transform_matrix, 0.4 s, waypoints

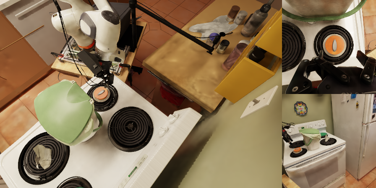R 264 -322 139, -22 -32 -92, -83 55 1, 88. Camera 572 -672 826, -11 44 -89, 97 26 1
matrix: -0.508 -0.832 -0.222 0.264 -0.768 0.555 -0.320 -0.322 0.390 0.008 -0.921 0.139; gripper: 0.088

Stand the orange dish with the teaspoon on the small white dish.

done
